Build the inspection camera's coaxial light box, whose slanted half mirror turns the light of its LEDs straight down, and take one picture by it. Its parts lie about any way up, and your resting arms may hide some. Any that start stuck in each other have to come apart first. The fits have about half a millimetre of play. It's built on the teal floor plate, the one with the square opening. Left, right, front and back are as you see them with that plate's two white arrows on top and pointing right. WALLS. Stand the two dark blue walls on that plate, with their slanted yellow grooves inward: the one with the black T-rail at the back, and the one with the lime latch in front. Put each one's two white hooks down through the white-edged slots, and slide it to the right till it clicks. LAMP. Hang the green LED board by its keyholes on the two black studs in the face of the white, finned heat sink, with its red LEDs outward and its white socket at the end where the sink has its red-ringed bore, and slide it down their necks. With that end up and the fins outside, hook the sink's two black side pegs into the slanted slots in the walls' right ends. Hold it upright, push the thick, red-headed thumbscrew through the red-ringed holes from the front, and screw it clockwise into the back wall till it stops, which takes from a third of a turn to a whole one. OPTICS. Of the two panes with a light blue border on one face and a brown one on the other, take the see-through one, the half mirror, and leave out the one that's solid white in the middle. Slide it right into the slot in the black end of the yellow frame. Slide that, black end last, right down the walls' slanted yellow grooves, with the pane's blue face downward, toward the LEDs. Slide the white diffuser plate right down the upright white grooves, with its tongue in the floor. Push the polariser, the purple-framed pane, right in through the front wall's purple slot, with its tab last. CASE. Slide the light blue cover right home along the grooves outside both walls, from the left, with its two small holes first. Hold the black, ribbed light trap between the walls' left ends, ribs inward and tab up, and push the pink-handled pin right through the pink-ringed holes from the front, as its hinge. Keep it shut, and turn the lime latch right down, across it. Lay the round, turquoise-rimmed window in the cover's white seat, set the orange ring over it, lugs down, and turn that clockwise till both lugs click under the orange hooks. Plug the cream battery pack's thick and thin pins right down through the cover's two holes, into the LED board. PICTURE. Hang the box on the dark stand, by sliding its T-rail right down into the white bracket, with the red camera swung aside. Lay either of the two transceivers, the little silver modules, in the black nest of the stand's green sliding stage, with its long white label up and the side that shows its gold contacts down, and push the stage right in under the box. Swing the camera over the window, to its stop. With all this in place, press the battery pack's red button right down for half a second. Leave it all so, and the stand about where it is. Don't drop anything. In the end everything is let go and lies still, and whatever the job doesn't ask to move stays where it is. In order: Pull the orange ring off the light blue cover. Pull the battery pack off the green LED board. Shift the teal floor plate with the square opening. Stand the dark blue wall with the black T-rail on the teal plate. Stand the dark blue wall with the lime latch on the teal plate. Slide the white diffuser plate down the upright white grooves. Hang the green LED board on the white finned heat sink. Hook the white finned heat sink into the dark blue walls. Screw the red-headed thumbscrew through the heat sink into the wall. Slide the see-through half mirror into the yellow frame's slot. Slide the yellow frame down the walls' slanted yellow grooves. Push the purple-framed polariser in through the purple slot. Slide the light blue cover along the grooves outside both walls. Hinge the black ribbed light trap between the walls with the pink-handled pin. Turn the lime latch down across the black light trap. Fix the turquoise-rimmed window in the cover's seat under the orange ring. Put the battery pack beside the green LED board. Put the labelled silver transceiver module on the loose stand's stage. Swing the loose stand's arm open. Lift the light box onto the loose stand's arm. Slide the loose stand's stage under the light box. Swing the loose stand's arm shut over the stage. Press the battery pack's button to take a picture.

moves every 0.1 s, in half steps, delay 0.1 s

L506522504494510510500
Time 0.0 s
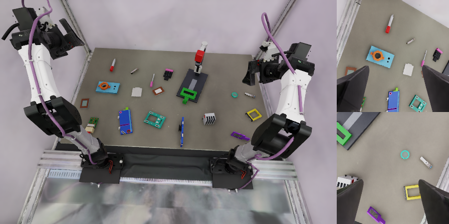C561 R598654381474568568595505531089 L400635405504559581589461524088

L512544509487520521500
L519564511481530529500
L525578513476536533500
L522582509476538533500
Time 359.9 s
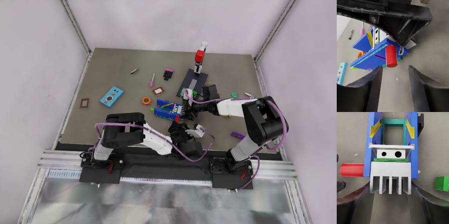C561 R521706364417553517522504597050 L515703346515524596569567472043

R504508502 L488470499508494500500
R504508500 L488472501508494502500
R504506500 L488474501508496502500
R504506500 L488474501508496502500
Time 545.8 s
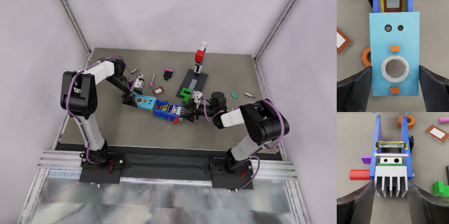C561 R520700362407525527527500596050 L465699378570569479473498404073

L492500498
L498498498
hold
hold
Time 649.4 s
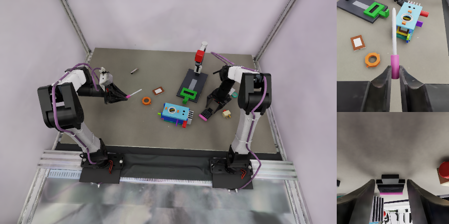C561 R565717374483597481571499430052 L454677370597523510511494401013

R500510496
R500504498
R502504500
R502504500
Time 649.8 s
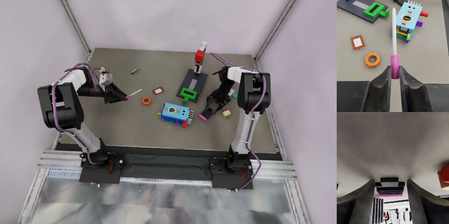C561 R565717374483596480571498429052 L454677370597523510511494401013

hold
hold
hold
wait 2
R500502500500498500461
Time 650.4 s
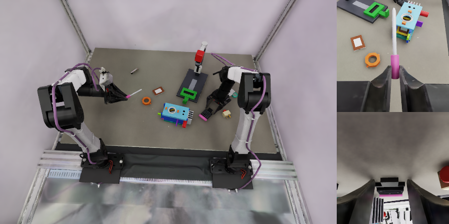C561 R565717374482596480571498429052 L454677370597523510511494401013

R500502500500498500461
R502502498500498498471
R504502498500498496488
R506502498500498496488
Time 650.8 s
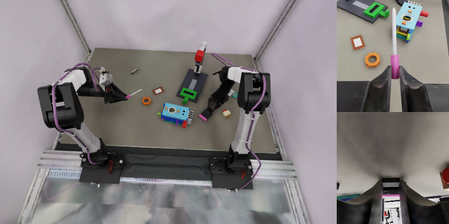C561 R564718374481596480570499429026 L454677370597523510511494401013

R506502498500498496488
R506502498
R506502498
R506502498
R506502498
R506502500
R508502500
R508502500
R506502500
R506502498
R506502498
R506502500
R506502500
R506502500
R506482500 L500506492492502510490
R506462500 L499514482485506523490
R504442500 L495518478480506533490
R496424502502498502490 L491520476480504541490
R478410507511494512490 L485516483482500545490
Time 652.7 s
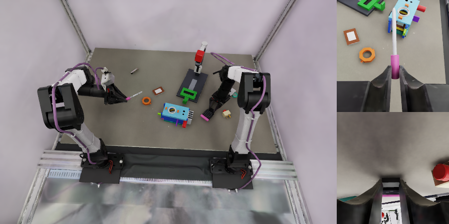C561 R567715374488597478572493431026 L453680366594535504510485402013

R462400508517490519490 L482516491484494549490
R446388511527482527490 L476514499484488549490
R433376517538474532490 L474512505486484549490
R421368520546468536490 L476508511492486536490
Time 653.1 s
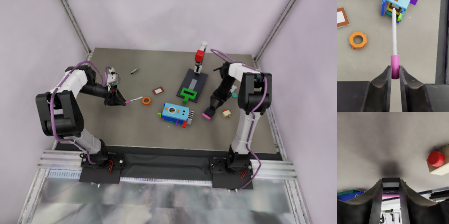C561 R566709374487597482576498435026 L452682363586551503516479404013

R417366518548464538490 L483504515497488526490
R415370514548462540490 L489500517501492516490
R416372512548462540490 L493498514504496510490
R416374510548462542490 L497494514506498508490
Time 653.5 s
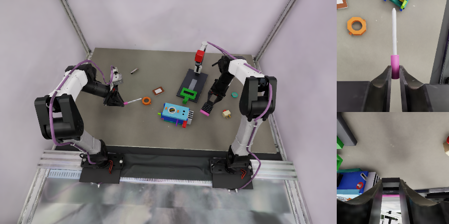C561 R558696375480598496587516453026 L450683363581559503522475406013

R416372510550460542490 L497492514508500506490
R416368506552458542490 L499492514508500504490
R416366502554456542490 L498492510508500502490
R416364498556456541490 L500496506
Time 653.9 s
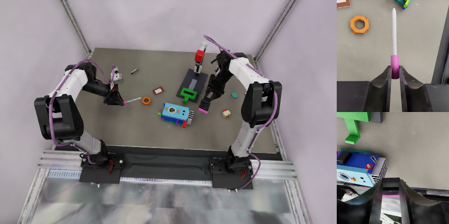C561 R552687375472596504591528470026 L449682365580560505523479405013

R418364494556456541490
R419364490556456541490
R419366484556454539490
R421374484556454539490
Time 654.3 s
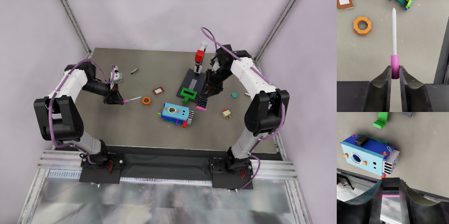C561 R545676373462591516591540492026 L449682366579560506523480405013

R421382484556452539490
R420404494556452539490
R418428500554450540490
R416452504554450538490
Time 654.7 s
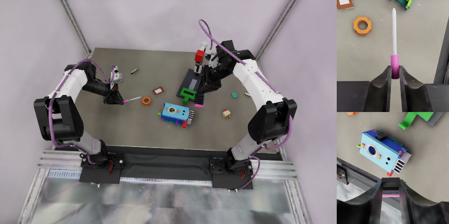C561 R538667372451584525587546517026 L449682366579560506523480405013

R414462506554448538490
R414458508558448537490
R414446508562448539490
R414438506564448541490
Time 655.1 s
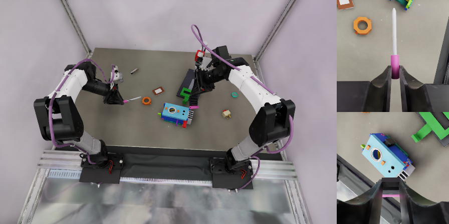C561 R531673373442577526579546539026 L449682366579560506523480405013

R414434502566448541490
R416434496566448541490
R418432492566446541490
R419430488566446541490
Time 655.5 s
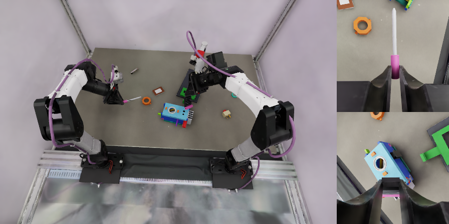C561 R524675373432567529567542561026 L449682366579560506523480405013

R419426486568446541490
R421424478568446541490
R425420472568446539490
R428418467568446539490
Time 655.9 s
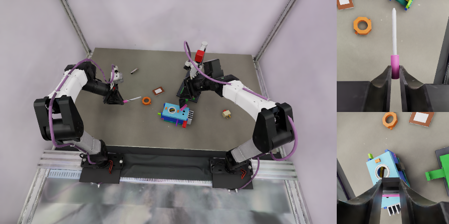C561 R516677372421555529551530581026 L449682366579560506523480405013

R430416463570446539490
R428418461568448539490
R426418459566448539490
R418418470556456535490
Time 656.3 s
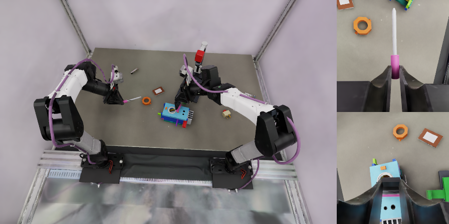C561 R510678369415545526537517591026 L449682366579560506523480405013

R413420482546464532490
R410426492533472528490
R410440498523478523490
R432438501519482521490
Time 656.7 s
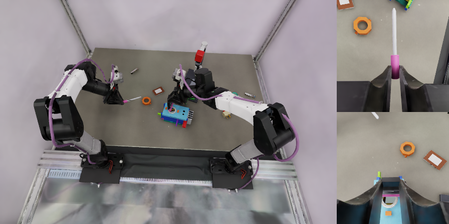C561 R501678368410539521526508596026 L449682366579560506523480405013

R436426507519486521490
R442428503517488521490
R438428503515488521490
R446428499515488521490
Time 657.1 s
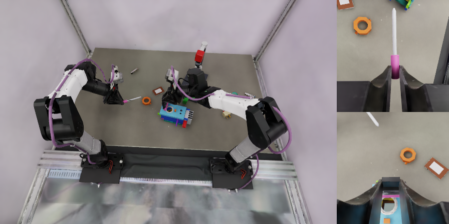C561 R494678370410538522526505596026 L449682366579560506523480405013

R452430498513488521490
R456432496511488522490
R456432496511486522490
R454432494511486522490
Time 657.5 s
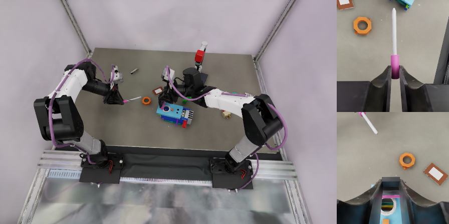C561 R491678371410538523526505596026 L449682366579560506523480405013

R456434492511486522490
R456434492511486522490
R457434490509486520490
R463436490509486520490
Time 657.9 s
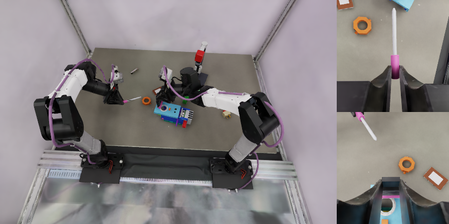C561 R488678372410537523526504596026 L449682366580560506523480405013

R469436487509486520490
R473436485509486520490
R473436485509486520490
R473434485509486520490
R473436485509486520490
R475436485509486520490
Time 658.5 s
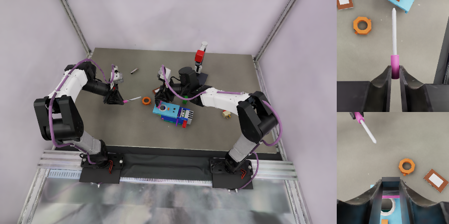C561 R487678372410536522526504597026 L449682366580560506523480405013

R479442487509488518490
R487454489507490514490
R496470490504494508490
R500478492502496504490
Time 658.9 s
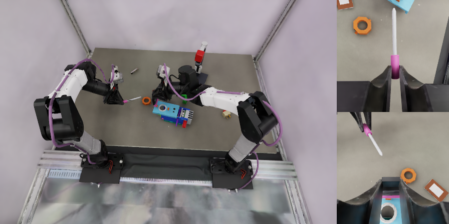C561 R484673371406530519521503598026 L449682366580560506523480405013

R502484496
R502490498
hold
R504508500
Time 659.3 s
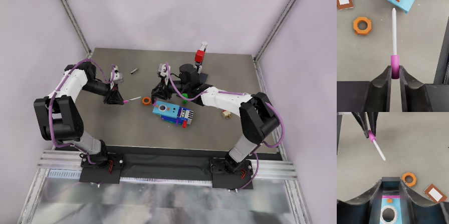C561 R484669371405527518519502598026 L449682366580560506523480405013

R504512500
R504512500
R502512500
R502510500
R502510502
R502508502
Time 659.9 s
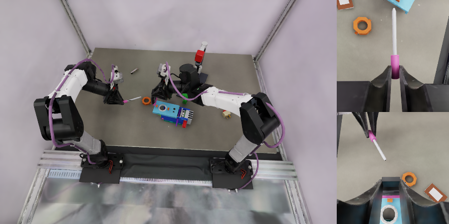C561 R484670370406528518519503598026 L449682366580560506523480405013

R502506502
R502506502
R500504504
R500504502
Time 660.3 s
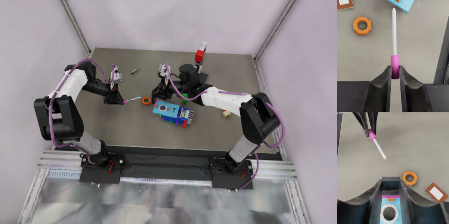C561 R484670370406528518520503598026 L449682365580560506523480405013

R500504502
hold
hold
R492504502502504502490
R484506505502508504490
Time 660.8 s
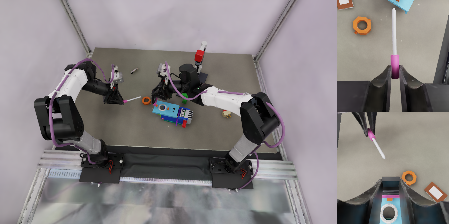C561 R484670371406529519520503598026 L449682365580560506523480405013

R478506507502510506490
R474510509502512508490
R482522509500512506490
R490534508498508504490
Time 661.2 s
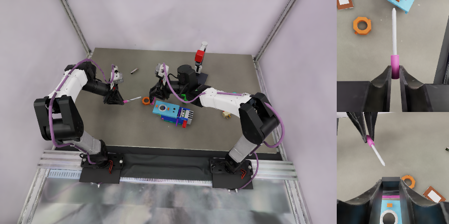C561 R481668371406525523524500597026 L449682365580560506523480405013

R498542504498506502490
R500542504
R500552502
R500560502
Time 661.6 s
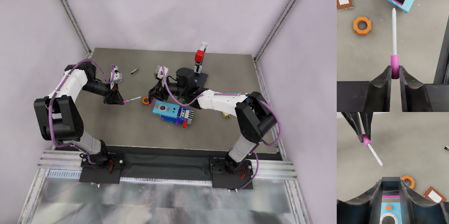C561 R481673372406525525526500597026 L449682365580560506523480405013

R500568500
R500572500
R500568500
R500562502
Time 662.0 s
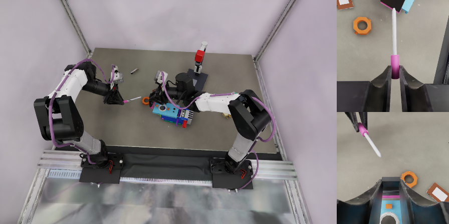C561 R480682372407526525526501597026 L449682365580560506523480405013

R502558502
R502550500
R502544500
R502530500
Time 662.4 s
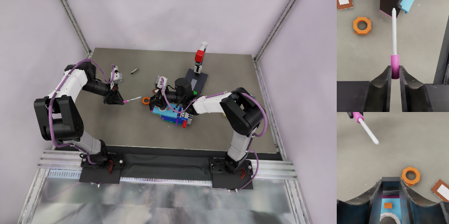C561 R480689372407526525526501597026 L449682365580560506523480405013

R504528500
R504528500
R506532498
R506538498
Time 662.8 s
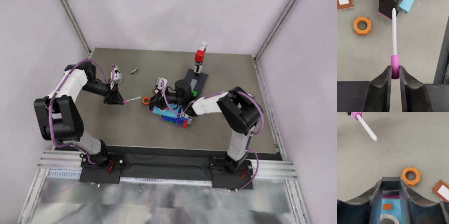C561 R480690372406524525526500597026 L449682365580560506523480405013

R508540496
R508534496
R508528496
R506522498
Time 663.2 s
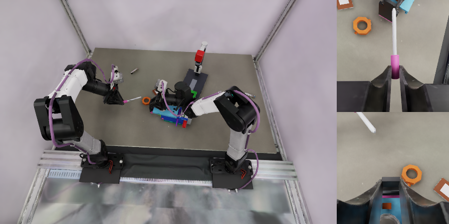C561 R480693372406525525526500597026 L449682365580560506523480405013

R506518498
R508518498
R508520498
R508520498
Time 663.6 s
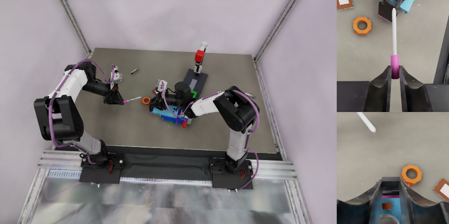C561 R480693372406524526526499597026 L449682365580560506523480405013

R508518498
R506512498
hold
hold
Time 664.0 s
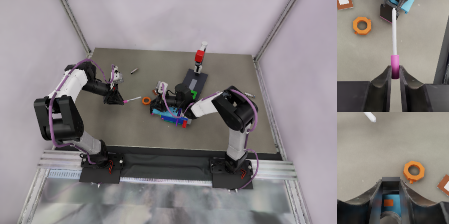C561 R480696371406525525526501596026 L449682365580560506523480405013

hold
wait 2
R508500496
R518502495
R516500495
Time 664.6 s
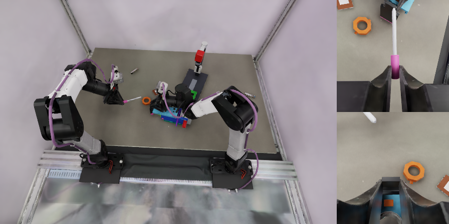C561 R481696371406524525526501596026 L449682365580560506523480405013

R522500495500500498490
R524500495
R528502495500500494490
R530504495500502494490
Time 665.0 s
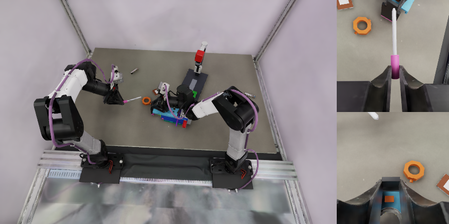C561 R482695370406523525526500597026 L449682365580560506523480405013

R530504495500500492490
R530506495500500492490
R524508495500500492490
R520508495498500492490
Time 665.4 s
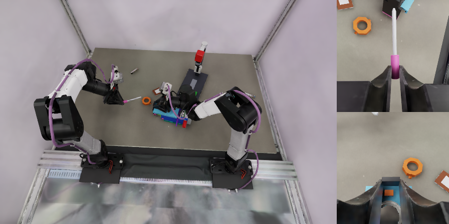C561 R485695370406523525526500597026 L449682365580560506523480405013

R514508495498500492490
R514508497498500492490
R514508495498500492490
R514508495498500492490
R512508497498500494490
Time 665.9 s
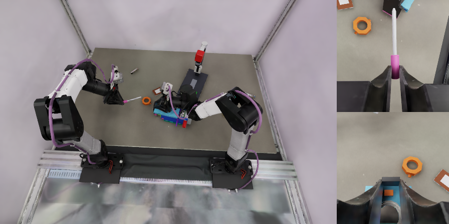C561 R486695370406524525526500597026 L449682365580560506523480405013

R508508498
R504508498
R502506498
R502506498
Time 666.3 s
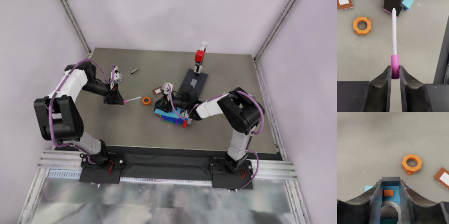C561 R487695370406525525526499597026 L449682365580560506523480405013

R502506498
R502506500
R502506498
R502506500
R502506500
R502506500
R500506500
R500506500
R506506498
R512508495498498496490
R518508493
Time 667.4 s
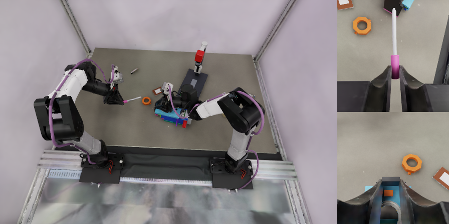C561 R487695370406525525526499597026 L449682365580560506523480405013

R522508491498494496490
R516508493
R516508493498494496490
R516510491498494496490
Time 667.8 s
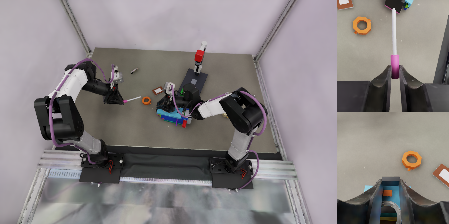C561 R489695369406525523524500597026 L449682365580560506523480405013

R514510491
R510510494
R504508494
R502508496
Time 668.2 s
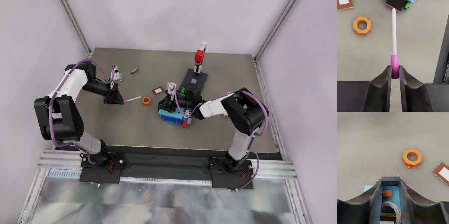C561 R491695369406526521522500598026 L449682365580560506523480405013

R502508496
R502508496
R502508496
R502508496
R500508496
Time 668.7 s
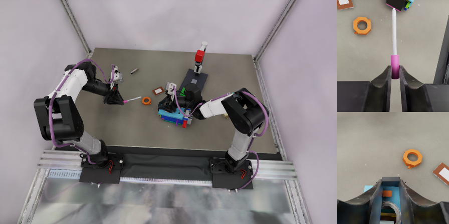C561 R491695369406526521522499598026 L449682365580560506523480405013

R500508496
R500508498
R500508498
R500508498
R500506498
R500506498
R500504498
R500504498
R500504498
R500504498
R500504498
R500504498
R500504498
R500504498
R500504500
R504506496
R506506494
R506506494
R506506494
R506506494
R504506494
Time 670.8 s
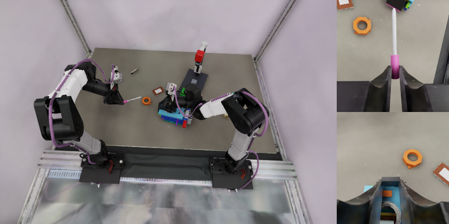C561 R491695369406526521522499598026 L449682365580560506523480405013

R504506494
R504506494
R504506496
R504506496
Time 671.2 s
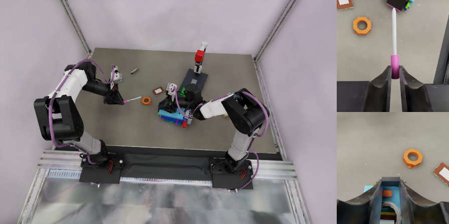C561 R491695368406525521522499598026 L449682365580560506523480405013

R502506498
R502506498
R502506498
R502506498
R502506498
R502506498
R502506498
R502506498
R500508494
R500510490498498496490
R500510492
R502510494
R502510496
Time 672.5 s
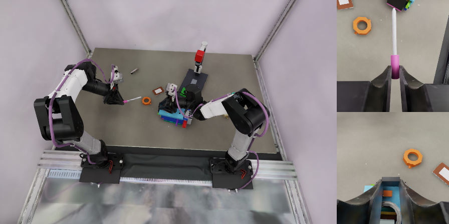C561 R491695368406525521522498598026 L449682365580560506523480405013

R502510494
R502510494
R502510496
R502510496
R502510496
R502510496
R502510496
R502510494
R502510494
R502510494
R502512494
R500512492
R500512492
R502512492
R502512492
R502512492
R500512494
R500512494
R500512494
R500512494
R500512494
R500512494
R500512494
R500512494
R500512494
R500514492
R500516492
R500514492
R500516492
R500516492
R500514492
R500514492
R500514492
R500516492
R500516492
R500514492
R500514492
R500516492
R500516492
R500516492
R498516492
R498516490
R498516490
R498518490
R498516490
R498516490496500496490
R498518490496500496490
R498518490494500496490
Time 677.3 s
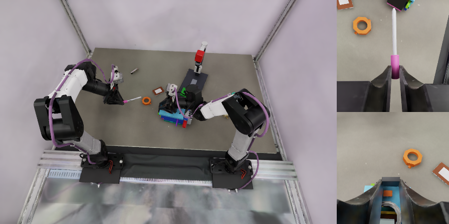C561 R492695368406525522522497598026 L449682365580560506523480405013

R498518490494500496490
R498518490494498496490
R498516490494500496490
R498518490494500496490
R498518490494500496490
R498516490494498496490
R498518490494498496490
R498518490494500496490
R498520490494500496490
R498520490494500496490
R498520490494500494490
R498520490494500494490
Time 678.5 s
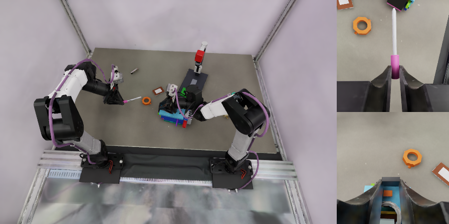C561 R492695368406525522522497597026 L449682365580560506523480405013

R498520490494500494490
R495520488494500494490
R495520488494500496490
R497520488494500496490
R497518488494498496490
R495520488492498494490
R495520488492498494490
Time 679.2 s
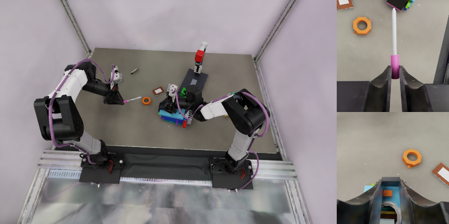C561 R492695368406524522522496597026 L449682365580560506523480405013

R498520490492500494490
R498520490492500494490
R498520490492500494490
R498516492494500496490 L510512496494494498490
R498514494 L520524491488488499490
R500512498496500496490 L529536487484484497490
R500508500498500498490 L534534490484480495490
R502506502 L532526498488476495490
